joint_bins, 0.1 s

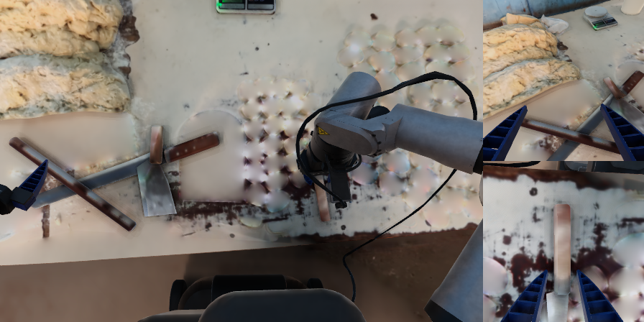R joints -96 -59 100 -96 70 -71 -45, 315 -185 20, -29 -2 -96, -10 100 1, 40. L joints 18 51 57 -124 -88 -76 -66, 344 414 218, 77 -30 -56, -37 -93 -2, 102. Camera 188 4 892, 20 -1 -98, -3 -100 0

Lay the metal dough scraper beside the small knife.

124 125 126 126 125 124 128 108 128 128 128 128 128 128 128 255
